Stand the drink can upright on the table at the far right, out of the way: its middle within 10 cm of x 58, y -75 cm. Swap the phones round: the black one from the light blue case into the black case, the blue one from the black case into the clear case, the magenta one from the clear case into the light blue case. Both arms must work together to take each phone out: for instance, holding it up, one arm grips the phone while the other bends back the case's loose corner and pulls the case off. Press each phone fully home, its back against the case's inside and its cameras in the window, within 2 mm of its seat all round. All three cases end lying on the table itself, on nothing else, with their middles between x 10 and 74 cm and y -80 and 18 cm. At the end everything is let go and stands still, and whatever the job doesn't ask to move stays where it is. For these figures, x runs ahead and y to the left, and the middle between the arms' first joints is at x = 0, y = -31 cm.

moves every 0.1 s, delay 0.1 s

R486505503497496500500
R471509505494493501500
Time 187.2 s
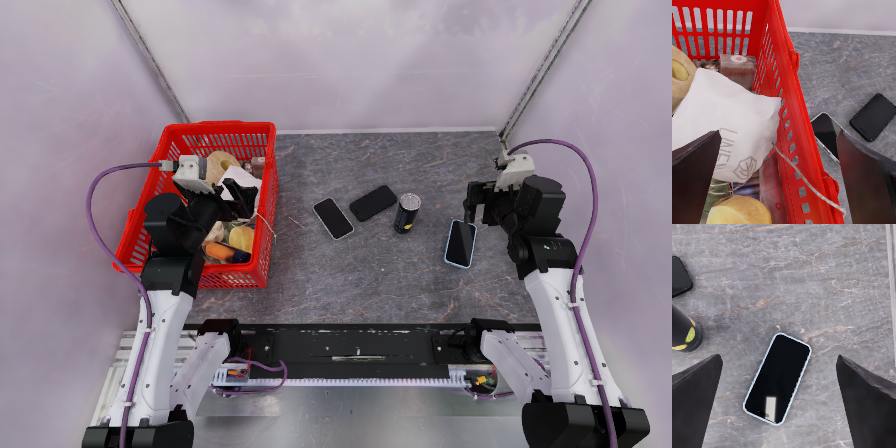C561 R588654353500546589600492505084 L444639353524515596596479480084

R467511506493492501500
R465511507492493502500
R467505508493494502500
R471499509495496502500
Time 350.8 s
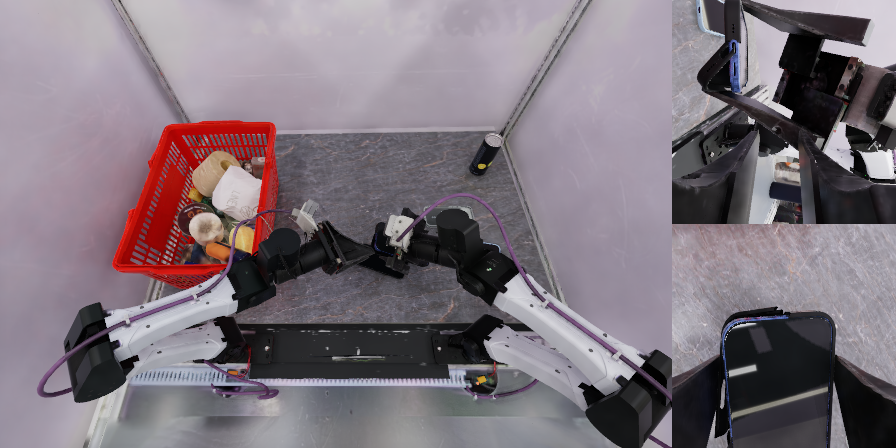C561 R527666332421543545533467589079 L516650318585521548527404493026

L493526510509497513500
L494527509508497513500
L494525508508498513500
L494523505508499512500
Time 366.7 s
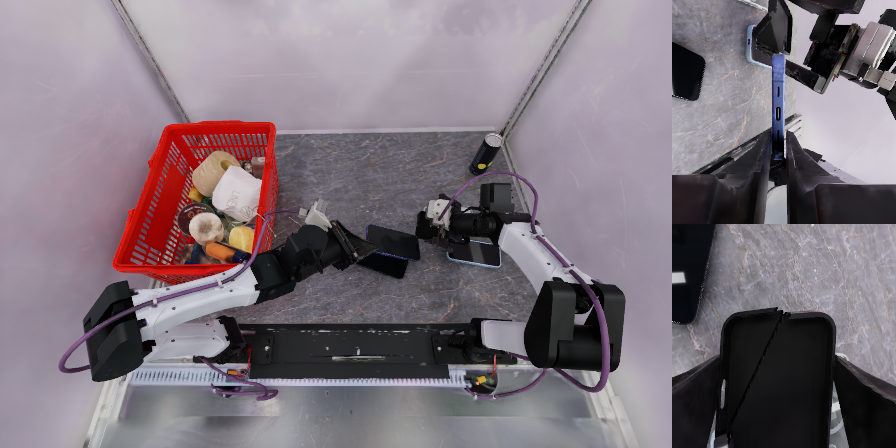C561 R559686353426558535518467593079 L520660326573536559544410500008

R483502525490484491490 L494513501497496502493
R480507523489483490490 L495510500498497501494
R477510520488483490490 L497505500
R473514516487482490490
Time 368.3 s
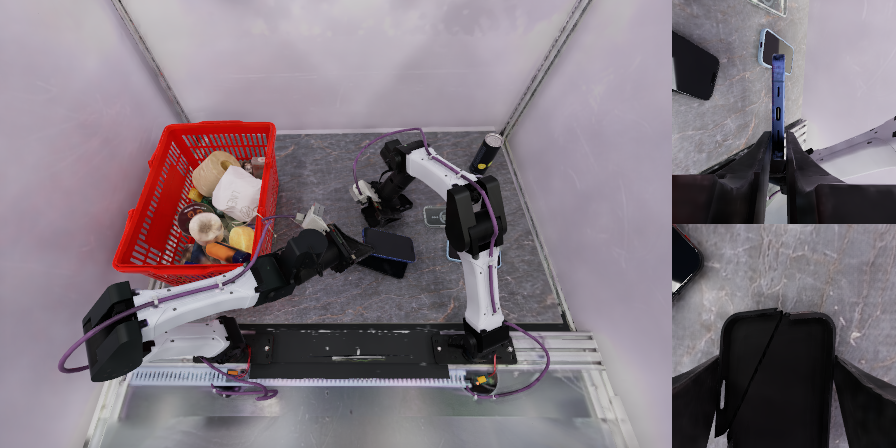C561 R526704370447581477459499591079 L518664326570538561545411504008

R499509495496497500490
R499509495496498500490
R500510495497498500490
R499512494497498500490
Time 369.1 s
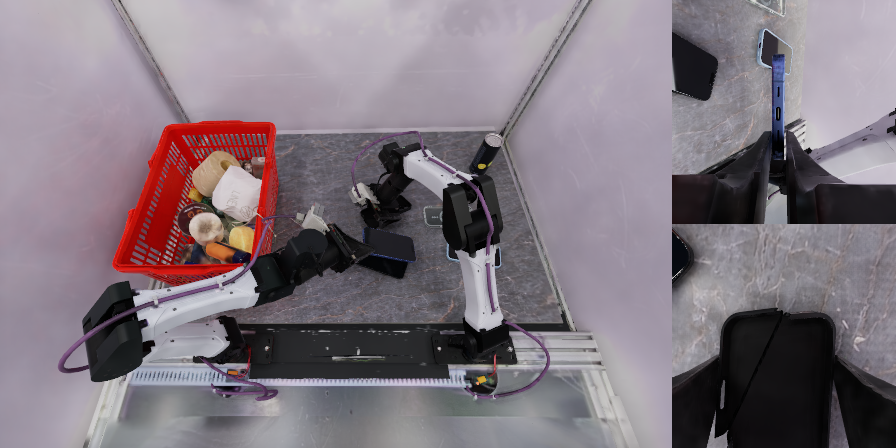C561 R526707371448582476459500591079 L519664326570538561545411504008

R500509492495498500490
R500508492496498500490
R500506492496498500490
R500505493496498500490
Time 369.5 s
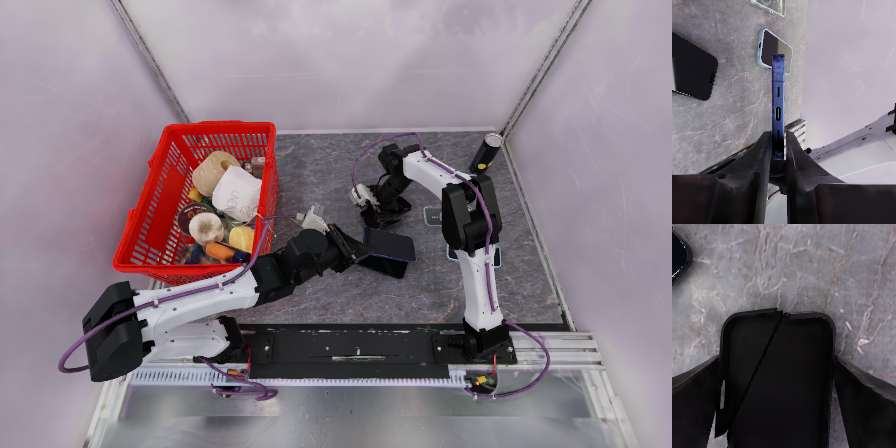C561 R526708370448582476458501591079 L519664326570538561545411504008

R500504494497499501490
R499501495497499501490
R499499495
R499499495
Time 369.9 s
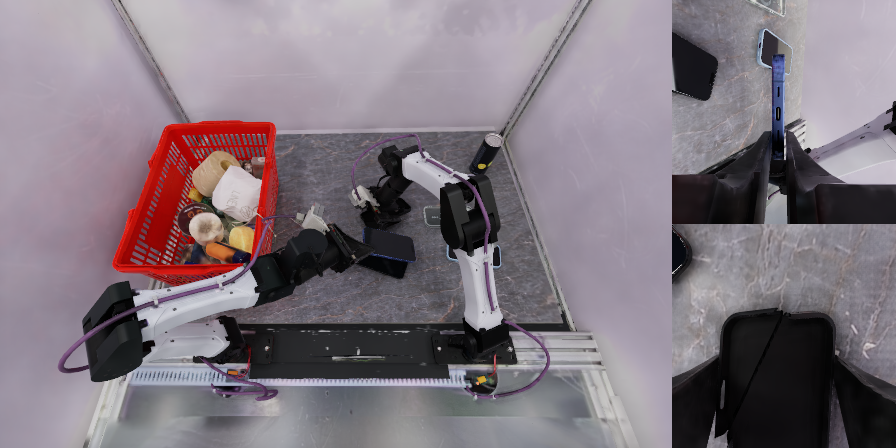C561 R526710370448582474457501590079 L519664326570538561545411504008

R499499496
R499499496
R499499499
R499499499
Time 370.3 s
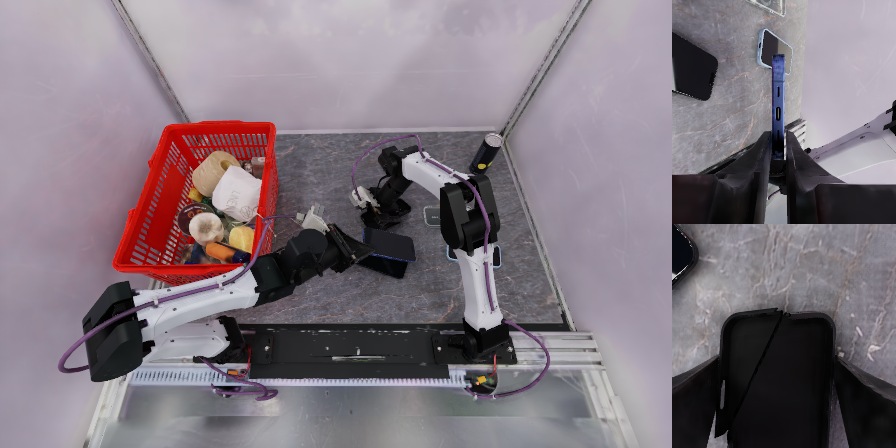C561 R526710369448581473457502590079 L519664326570538561545411504008

R499499499
R498499500
R499499500
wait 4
R499499500500501500514
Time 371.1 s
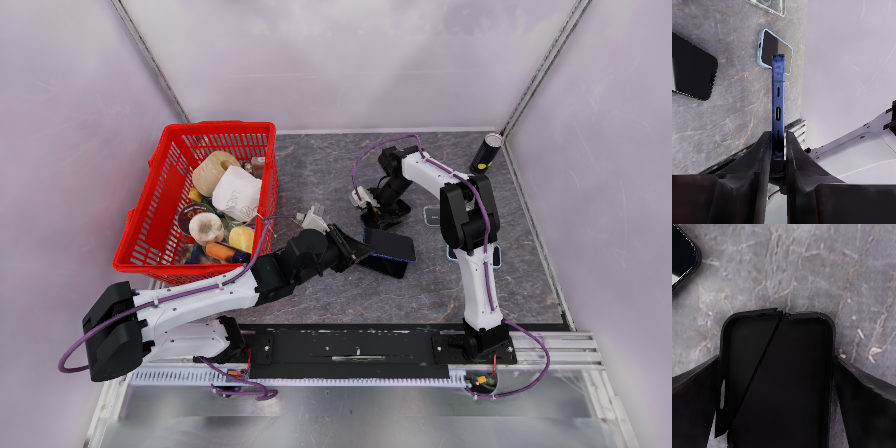C561 R526710369448581472456503590079 L519664326570538561545411504008

R499499501500501500506
R500499501501501500505
R501500503
R501500504503500499500
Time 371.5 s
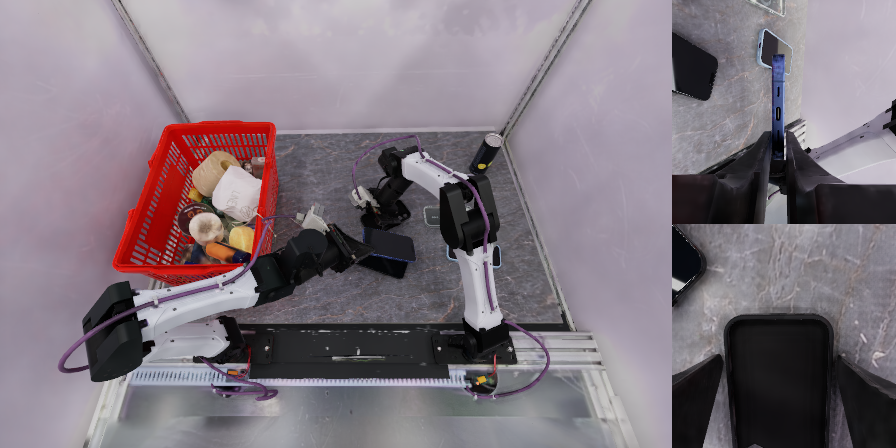C561 R526710368447580471457504590083 L519664326570538561545411504008

R501500504503500499500
R502500504503500499500
R502500504503499499500
R501494504504499499500
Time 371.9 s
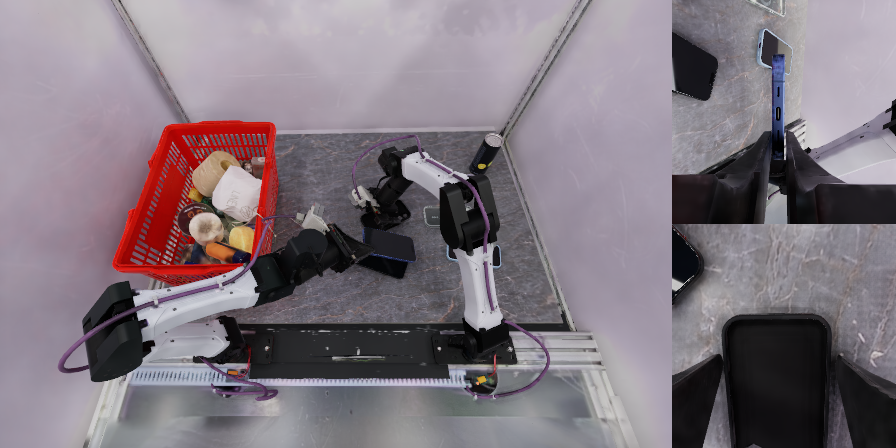C561 R525710368447580472458504590083 L519664326570538561545411504008

R501487503505499500500
R501481504506499500500
R500475505507500501500
R500463504510500502500
R501452503512500503500
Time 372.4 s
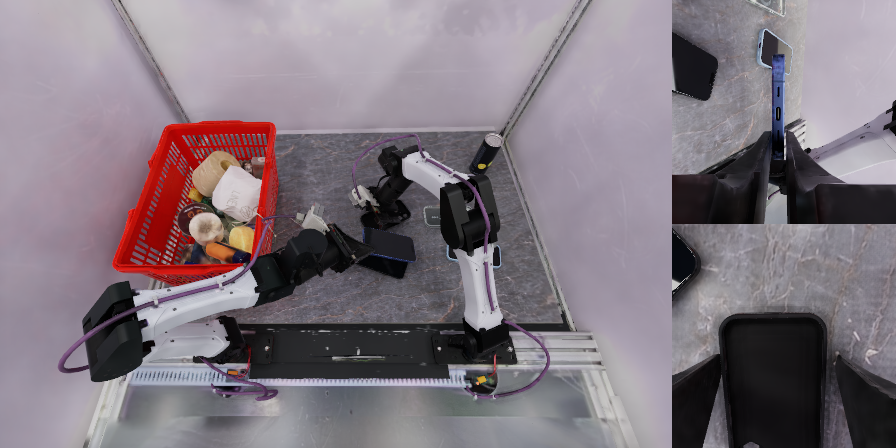C561 R525708369446580473458502591083 L519664326570538561545411504008

R508439499512502504500
R515432496510504505500
R524427490507507506500
R532426486503509506500
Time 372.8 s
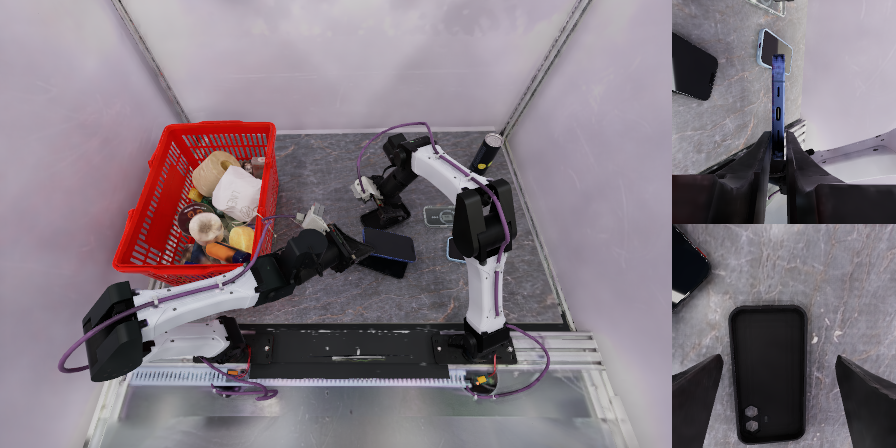C561 R526693369442580483458489590083 L519664326570538561545411504008

R536427479500511508500
R533428473499511510500
R527429464498512512500
R522432456498512514500
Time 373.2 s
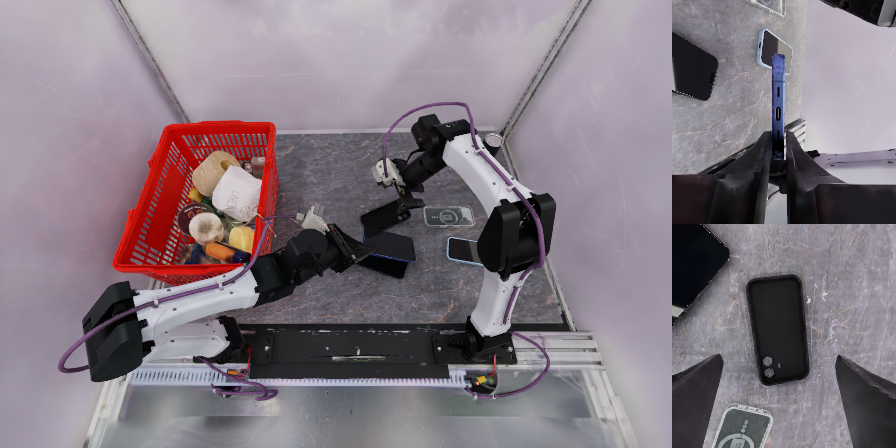C561 R536672367436577493469483594083 L519664326570538561545411504008

R515446450497511515500
R510458449497511515500
R504474462496508512500
R498484466497507513500
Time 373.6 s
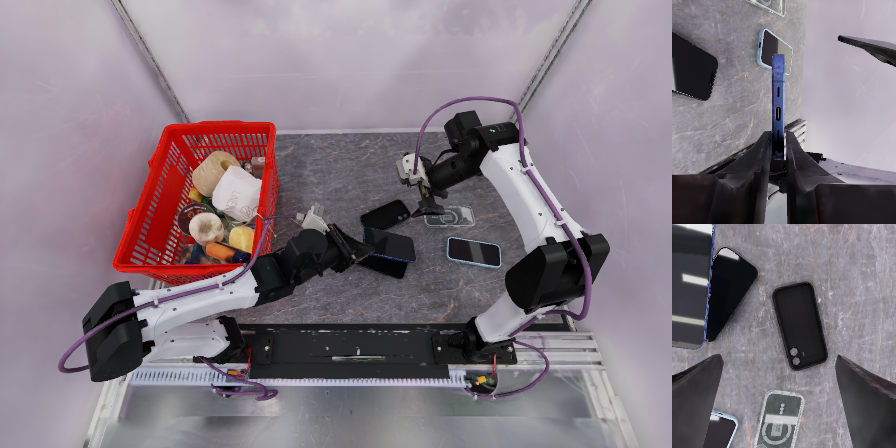C561 R542656352428569501482480596083 L519664326570538561545411504008

R494490469499508514500
R490501465499508514500
R487498470502507513500
R484496479504505512500
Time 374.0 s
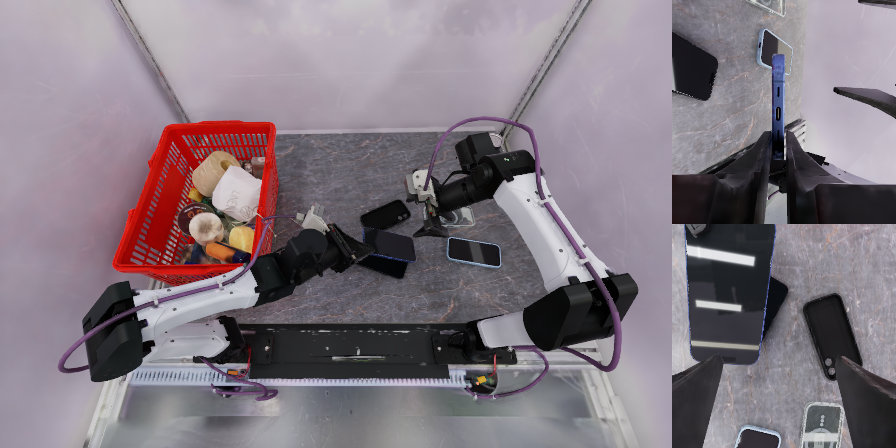C561 R542657340422563503491484598083 L519664326570538561545411504008

R483498487504504511500
R485501491502503509500
R487500494502503508500
R489497496503502507500
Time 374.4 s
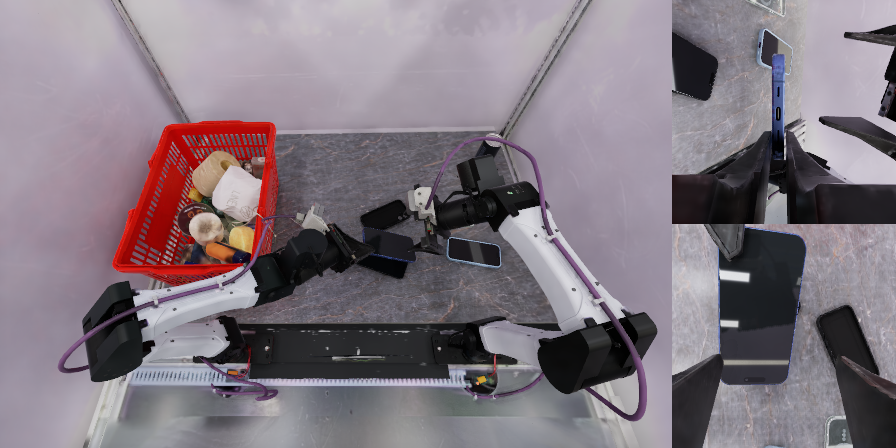C561 R539659333419558508497483598083 L519664326570538561545411504008

R490497497503501506500
R491497497503501506500
R492497497503501505500
R492498496503501505500
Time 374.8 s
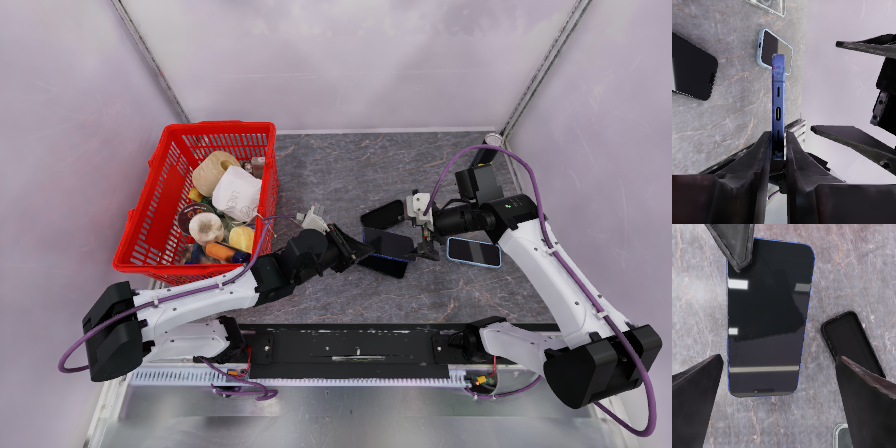C561 R537661331417555510500483598083 L519664326570538561545411504008

R493496497503500505500
R494496500503500504500
R496495502503500503500
R496495502503499503500
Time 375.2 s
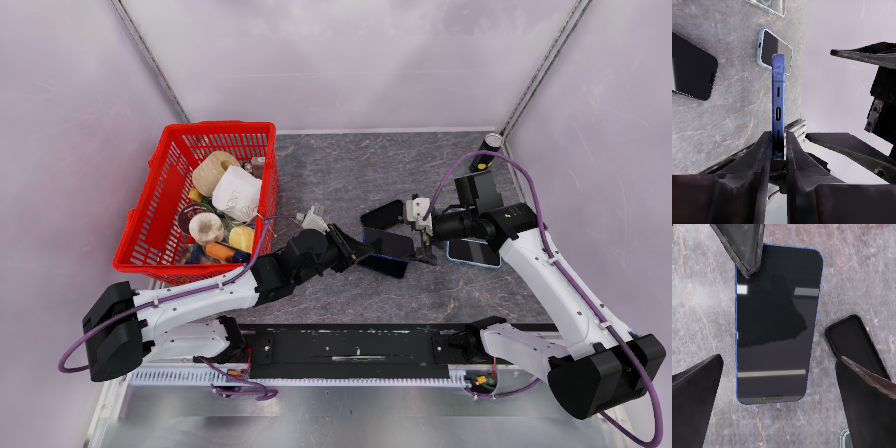C561 R536661329416553511501482598083 L519664326570538561545411504008

R497496502503499503500
R497496502503499502500
R497496501502499502500
R498496501
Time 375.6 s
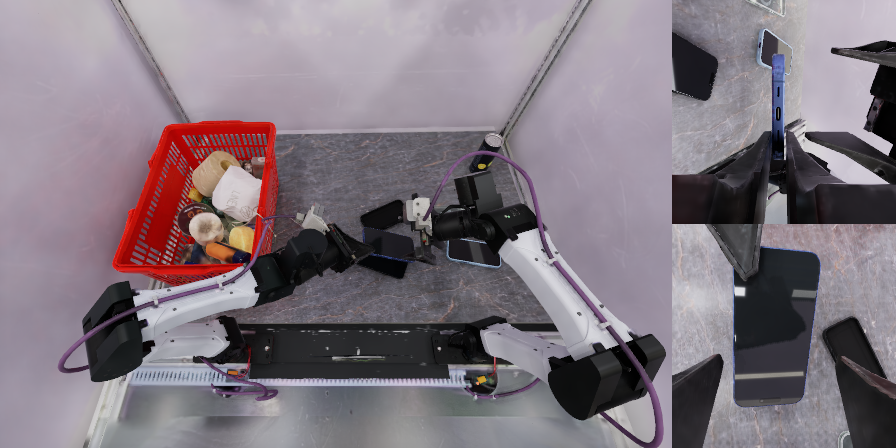C561 R535661330416552511501481598083 L519664326570538561545411504008

R498497500
hold
hold
hold
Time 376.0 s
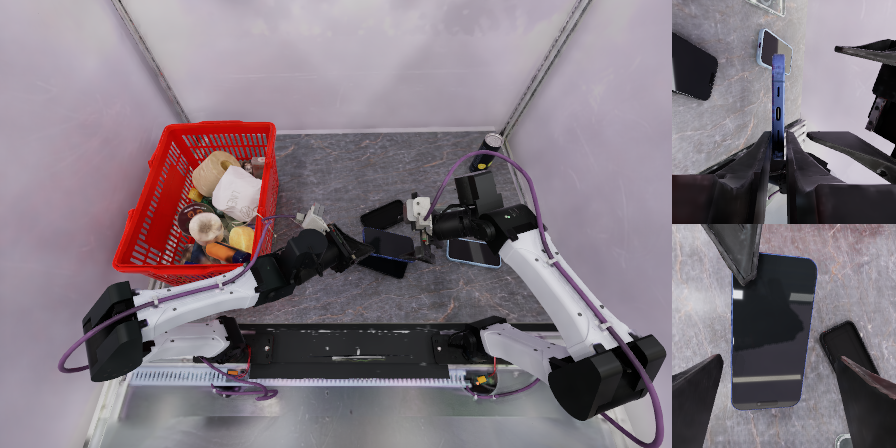C561 R535660330415551511501480598083 L519664326570538561545411504008

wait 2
R495508500494499499500
R490515500490498498500
R488519501487498497500
R490519503487499497500
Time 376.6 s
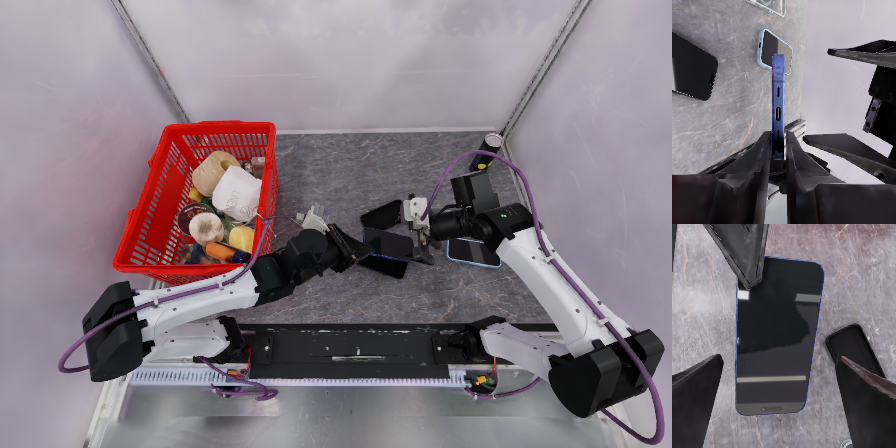C561 R533662329415552507499485599083 L519664326570538561545411504008

R493513504490501498500
R495508505493501498500
R495506505494501498500
R495506506494501498500
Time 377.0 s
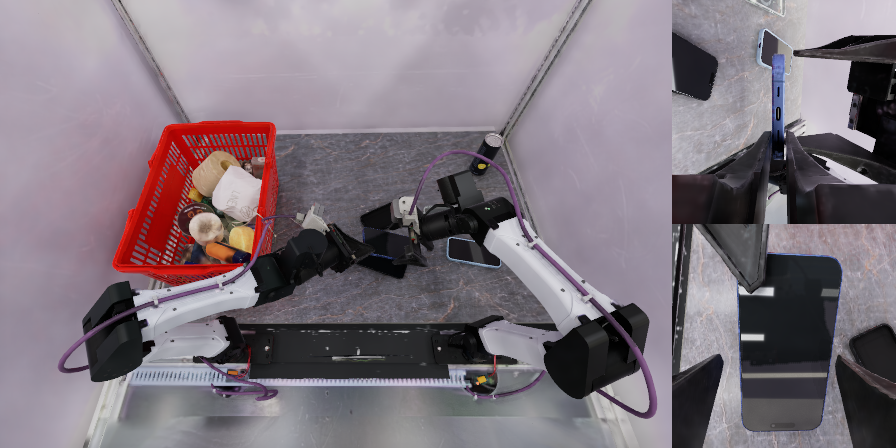C561 R531667329416555500498496600083 L519664326570538561545411504008

R495506506494501498500
R496504507496501498500
R496505506496501498500 L501498500
R496506506495501498500 L501497500
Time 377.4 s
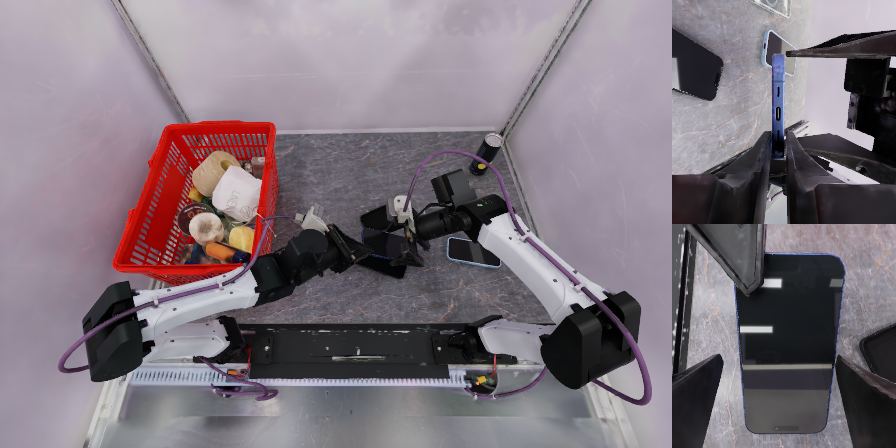C561 R530669329417555498498502600083 L518665326569540561546412505008

R497505505496501498500 L502495500
R498504505497501498500 L503495500
R499503505 L503494500501501497494
R499503505 L503493500501501497494
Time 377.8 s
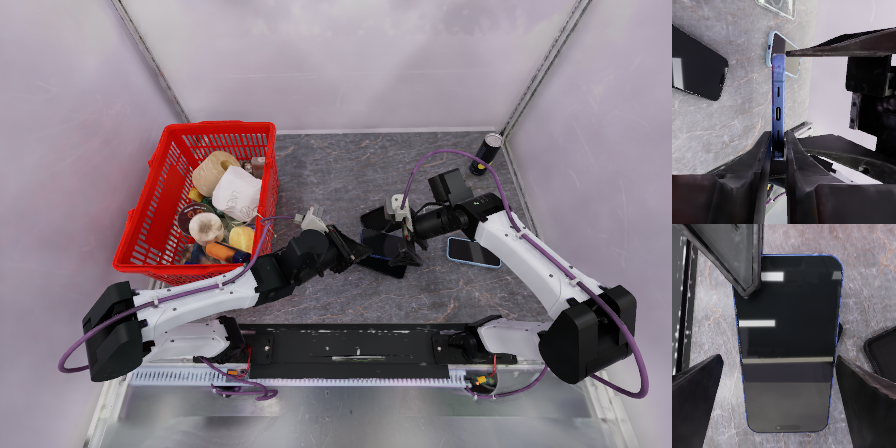C561 R529670329417555496498504600083 L517666326568541561548412506008

R499503505 L503493500501501497494
R499503505 L503494500501501497493
R499503504 L503493500501501497493
R500503503 L504494499501502497494
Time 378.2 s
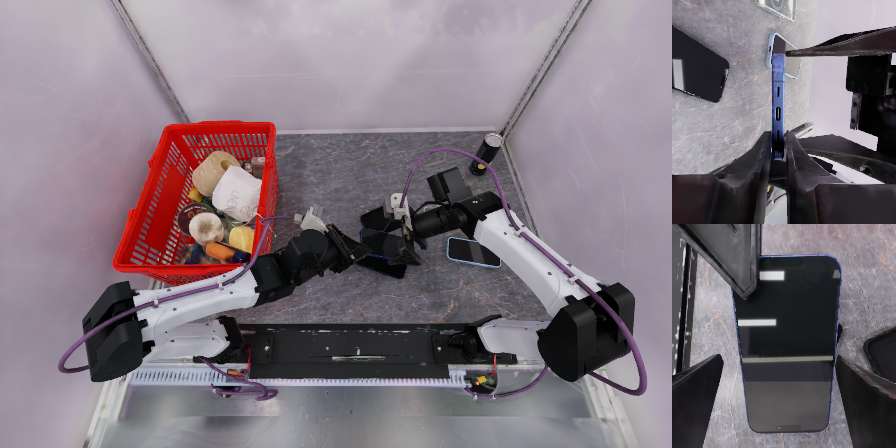C561 R528670330417556496499505600083 L517665326568540562547412506008

R501502501 L503495499
R502498502 L497507499498500503493
R502497502 L494514500497499506494
R502497501 L494515500497498507494
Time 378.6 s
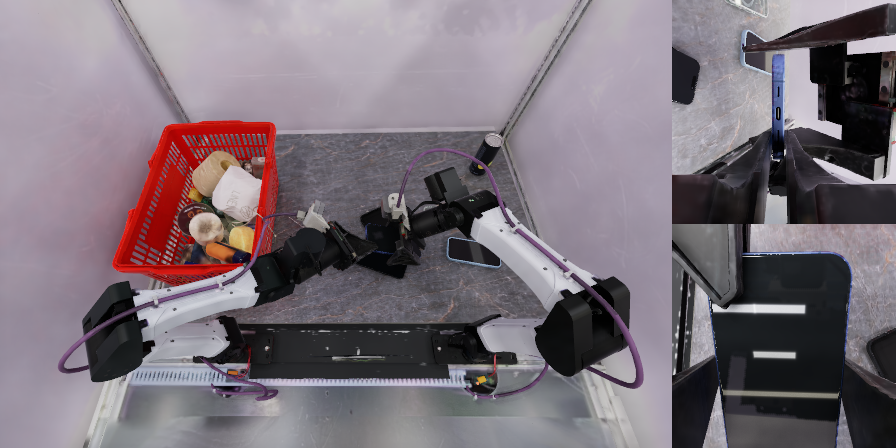C561 R528672330418557495499507600083 L520660326573532561540408501008

R502497501 L494515499497499507494
R501497500 L494513499497499506494
R501497499 L495510501498499504494
R500497499 L497505501499499503494
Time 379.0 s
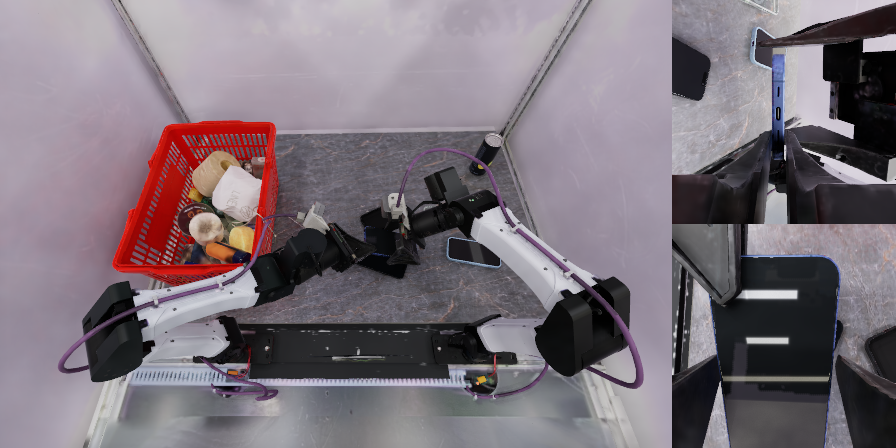C561 R528672330418557496499506600083 L519663325571537560543410503008

R500497499 L499502501
R500498499
L500498501
L501497501
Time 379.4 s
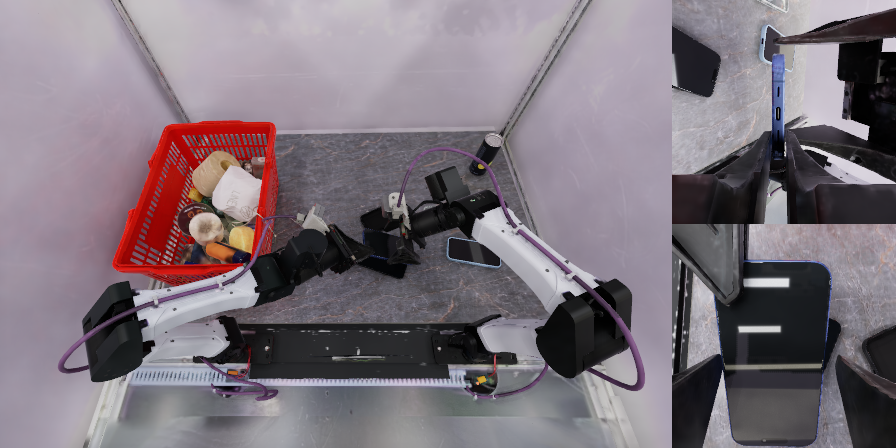C561 R528671330418557496499505600083 L518664325570539559546411504008

L501497501
L501497502
L501497502
L501497502
L501497501
L501497501
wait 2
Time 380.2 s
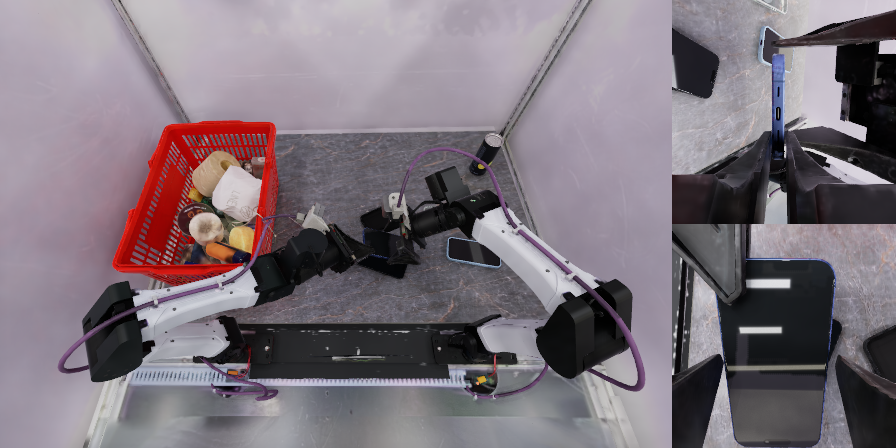C561 R528671330418557496499505600083 L519664325570539560545411504008

hold
hold
hold
R500500500499500500460
R500500500499499500460
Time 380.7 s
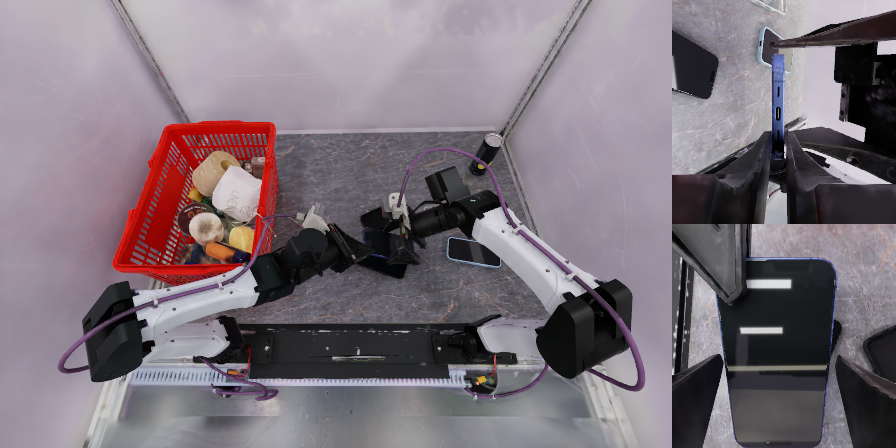C561 R528671330418557496499505600078 L519664325570539560545411504008

R500501500499499500460
R500501500500499500460
R500501499499499500460
R500501499499499500460
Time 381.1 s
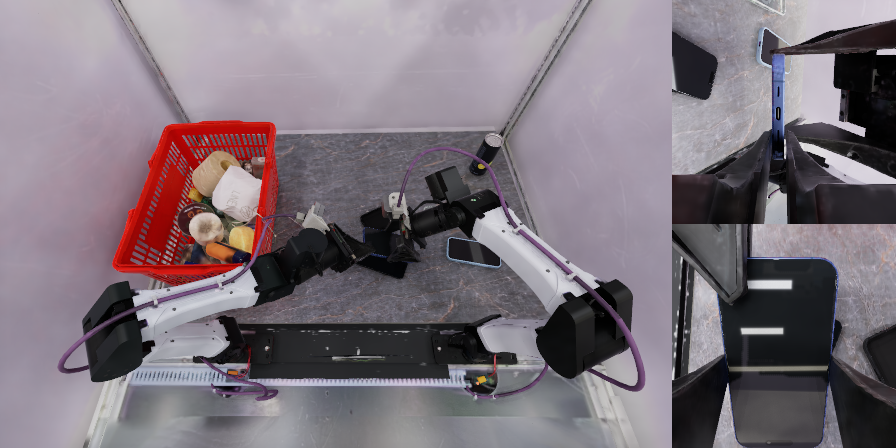C561 R528671330418557496499505600072 L519663325570538560545411504008

R500501500
hold
R499502499 L499501499499500500540
R500502498 L498501498500500500540
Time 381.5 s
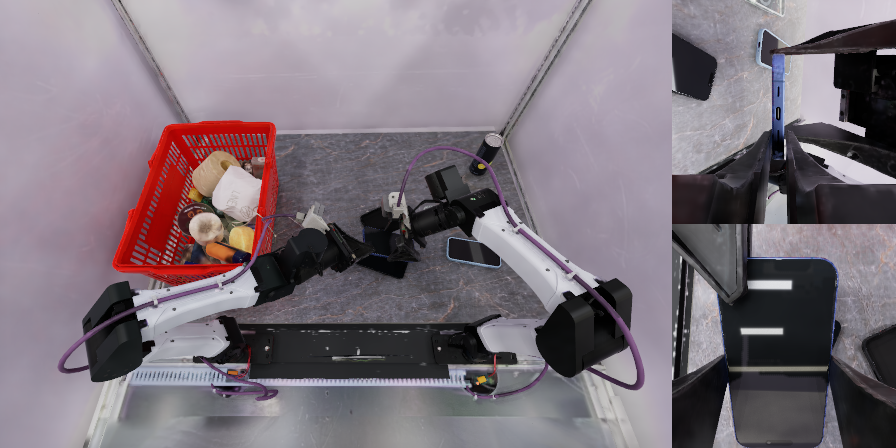C561 R528670330418557496498505600072 L519663326570538560545411504010

R500502499 L492501492500501499535
L484506486500501500500
R510505504 L477507481500502499500
R522511507501501500490 L473513476500502500500
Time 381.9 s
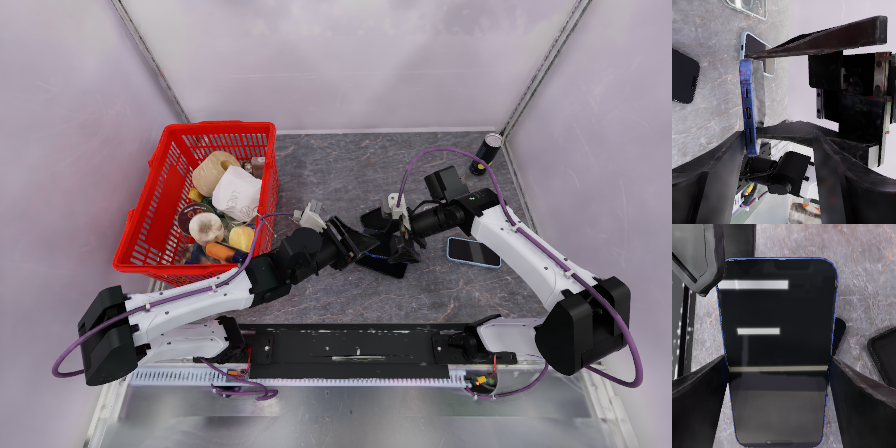C561 R529671330418557494497507600072 L517658325572531562539408500048

R533517515502502496490 L480517482
R536520518501500494490 L487523487498502504500
R534521519501499492490 L493530494496501507500
R524512514501498494490 L494535496495500509500
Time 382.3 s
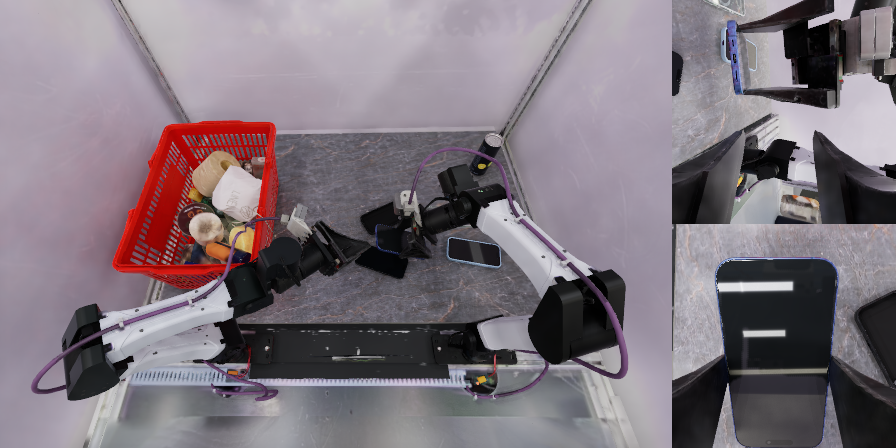C561 R538676335420560497501506600072 L513652321575523562532405496048

R525508518504498493490 L495534496495500509500
R528508520505498492490 L495533496495500509500
R535513526504500490490 L495530496495500508500
R529513520503500491490 L496522497496500506500
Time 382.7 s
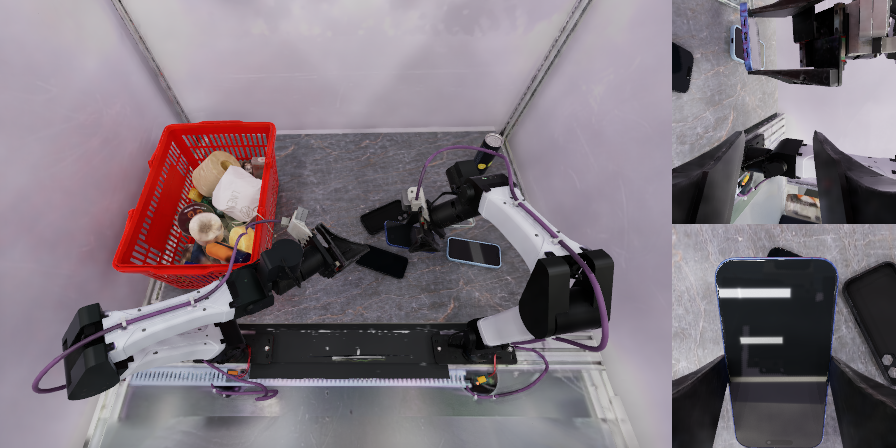C561 R545680341423564497500505600072 L512657320574527561535406498048

R530514518502500490490 L497513498498500504500
R531513519503499490490 L499506499
R537514525503500489490 L500502499
R531512520502500490490
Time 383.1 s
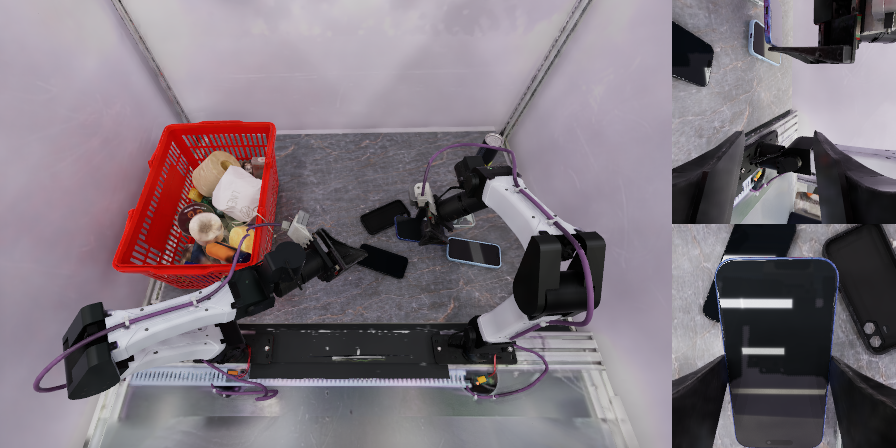C561 R553684348428569499501502600072 L512661320573531560539408500048

R532513519502500490490
R532512518501500489490
R538514523501500488490 L500499501
R532512518501500490490
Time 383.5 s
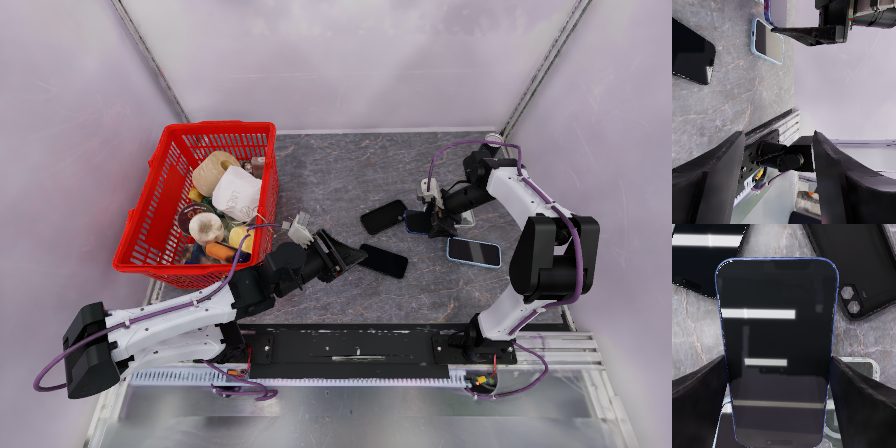C561 R562688355433574502502500600072 L512661319573532560540408500048

R532513517501500489490
R533513517501500489490
R538515523501501488490
R533512518501501490490
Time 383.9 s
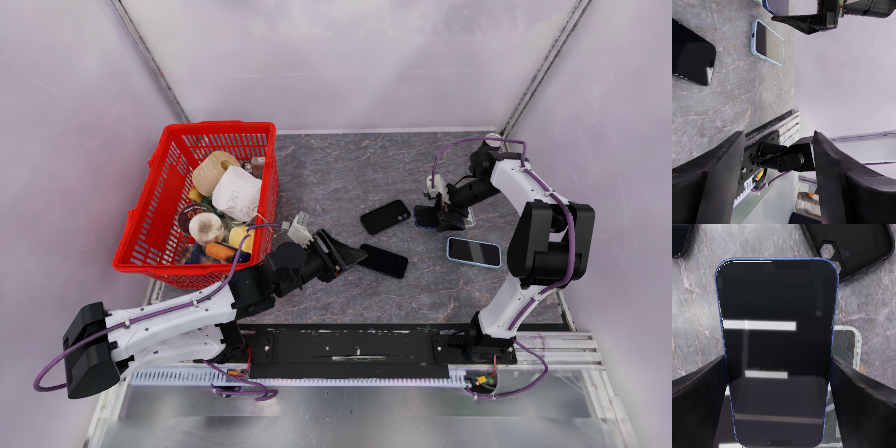C561 R570693362439579503502497600072 L511661320573532561540408500048

R532513516500501490490
R529511514500500490490
R529510517501500490490
R528510514500501491490
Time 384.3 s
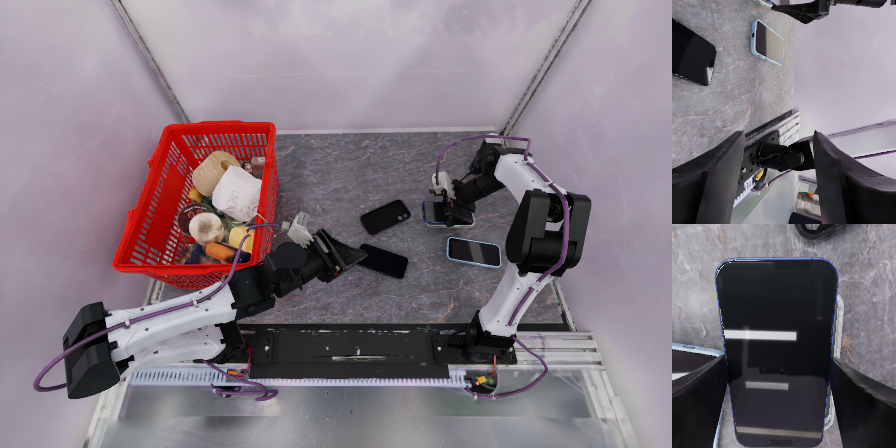C561 R578697368444583504502496600072 L511661320573532561540408500048

R525509510500501492490
R518505507500501493490
R514505505499500494490
R512506504499500495490
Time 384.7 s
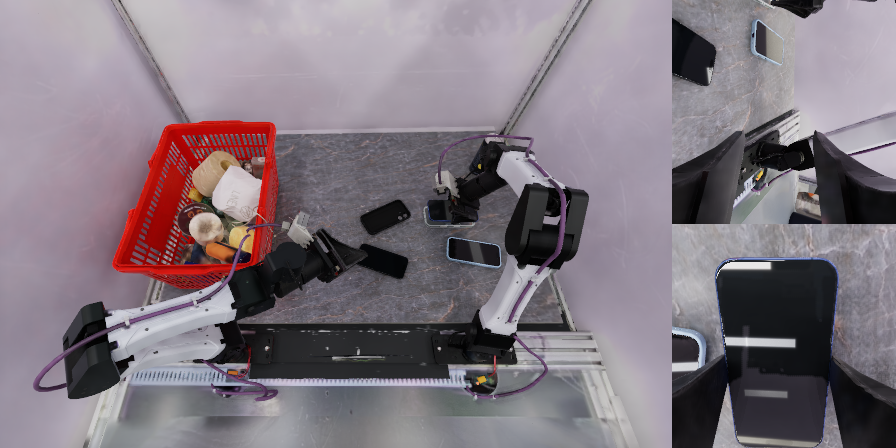C561 R583700371448585505502496600072 L511661320573532561540408500048

R511508504498500496490
R511509502497501496490
R511509502497501496490
R511508502498501496490
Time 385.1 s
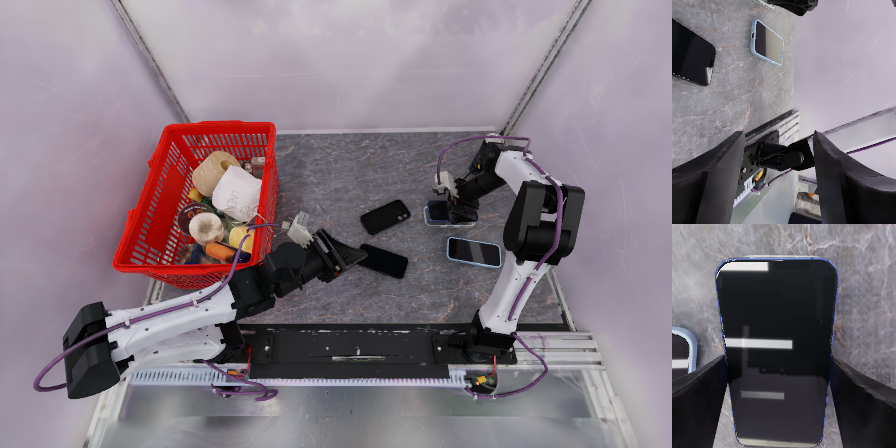C561 R583703372449586503502498600072 L512661320573532561540408500048

R511506501498501496490
R510503501499501496490
R510501501499501496490
R509499501500501496490
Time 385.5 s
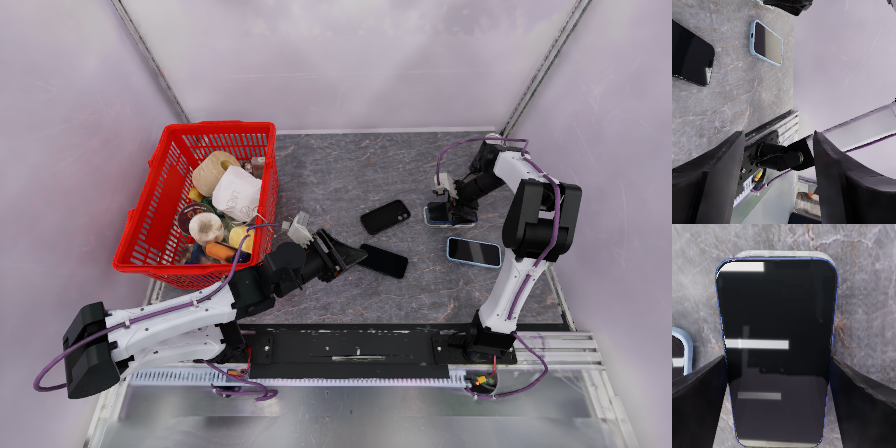C561 R584705373449586501502499600072 L512661320573531561540408500048

R509499501500501496490
R509499500500501496490
R508499500500501497490
R505499500
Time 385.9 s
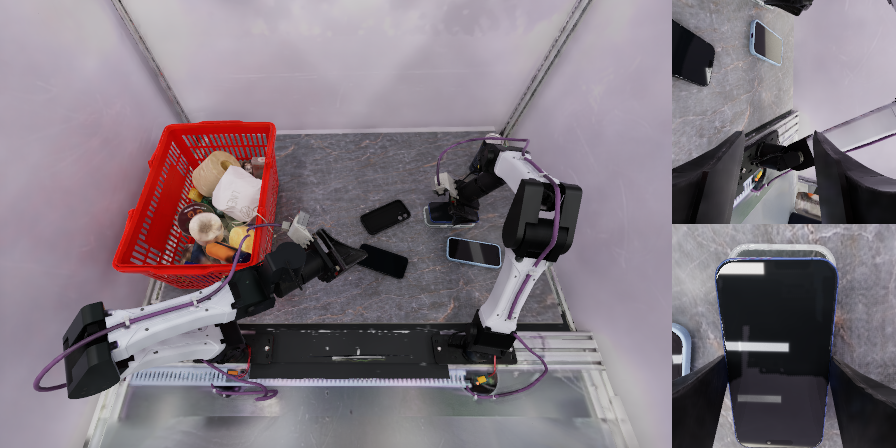C561 R585705373451587501502499600072 L512661320573531561540408500048

R503499500
R500499500
hold
hold
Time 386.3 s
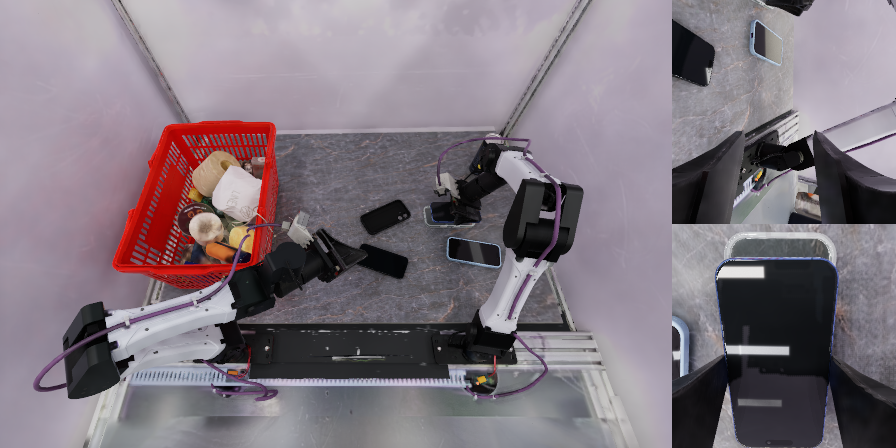C561 R587705373452588502502499600072 L512661320573531561540408500048

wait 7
R495499500
R492499500499500500490
R489499501
R488500501498501500490
R488500501
R492502500498501500490
R496505499497501501490
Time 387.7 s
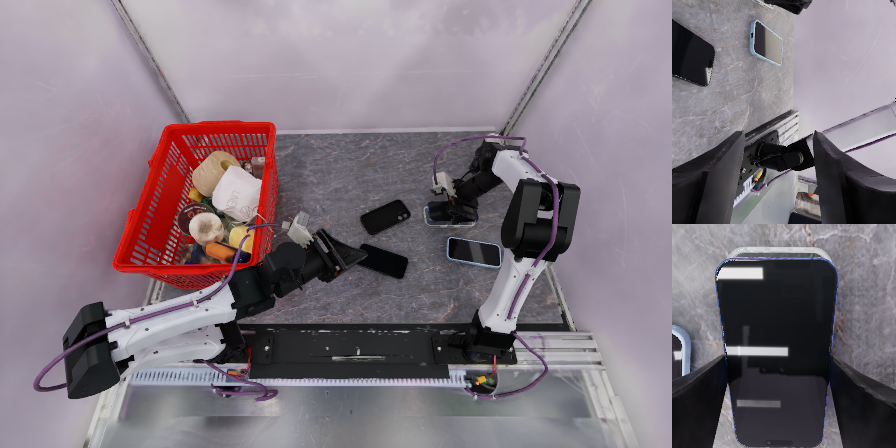C561 R584704373452588501502500600072 L512661320573531561540408500048

R497507500497501501490
R497509499496500501490
R496509498496500501490
R496508496496500501490
